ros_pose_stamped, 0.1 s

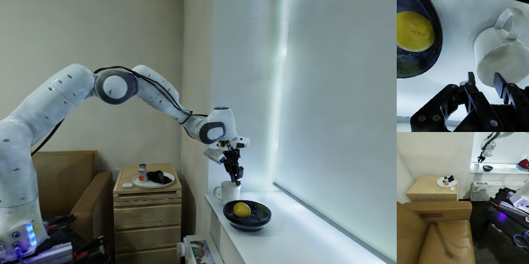R 718 -350 194, 26 -8 -96, 47 88 5, 36. Camera -197 -860 564, 78 62 -14, 62 -78 1
pose: {position: {x: 0.7179, y: -0.3504, z: 0.1944}, orientation: {x: 0.245, y: 0.960, z: -0.007, w: 0.135}}
gripper: {position: 0.0355}

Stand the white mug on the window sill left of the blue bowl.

pose: {position: {x: 0.6855, y: -0.3345, z: 0.2296}, orientation: {x: 0.246, y: 0.961, z: -0.008, w: 0.123}}
gripper: {position: 0.0349}
